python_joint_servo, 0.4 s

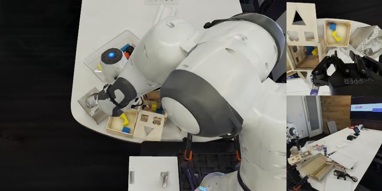R joints 47 30 -3 -127 -1 159 55, 392 383 161, 2 0 -100, 19 98 1, 50. Camera -10 293 1008, 45 -2 -89, -1 -100 1
arm.servo_j([0.823, 0.531, -0.047, -2.222, -0.009, 2.777, 0.966])
arm.gripper.move(0.050)

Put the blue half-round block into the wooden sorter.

arm.servo_j([0.857, 0.509, -0.047, -2.279, 0.010, 2.795, 1.025])
